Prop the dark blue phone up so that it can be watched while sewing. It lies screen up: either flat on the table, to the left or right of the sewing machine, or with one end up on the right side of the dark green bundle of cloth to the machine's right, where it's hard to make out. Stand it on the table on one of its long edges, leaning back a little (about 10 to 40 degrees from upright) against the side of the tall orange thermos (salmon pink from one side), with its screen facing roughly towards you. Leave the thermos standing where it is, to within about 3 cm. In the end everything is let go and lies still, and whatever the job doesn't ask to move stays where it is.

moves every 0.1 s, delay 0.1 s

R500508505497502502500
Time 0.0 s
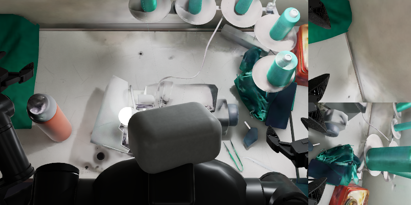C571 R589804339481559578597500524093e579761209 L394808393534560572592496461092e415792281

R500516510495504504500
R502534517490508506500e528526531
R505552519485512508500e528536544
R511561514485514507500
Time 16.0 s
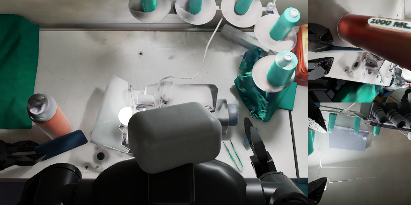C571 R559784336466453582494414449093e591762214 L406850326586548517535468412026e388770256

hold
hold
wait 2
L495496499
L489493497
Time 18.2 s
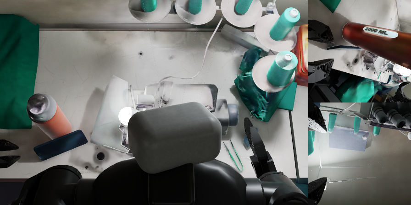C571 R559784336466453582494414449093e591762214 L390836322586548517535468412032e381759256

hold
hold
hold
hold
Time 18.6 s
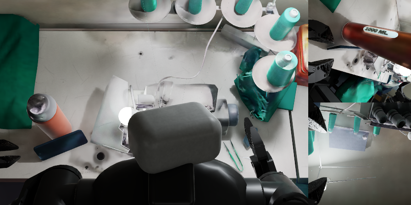C571 R559784336466453582494414449093e591762214 L390836322586548517535468412032e381759256

hold
hold
hold
hold
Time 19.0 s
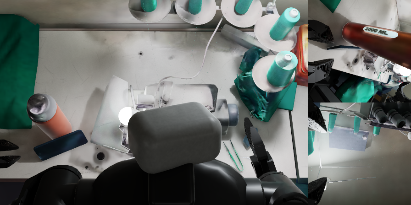C571 R559784336466453582494414449093e591762214 L390836322586548517535468412032e381759256

done
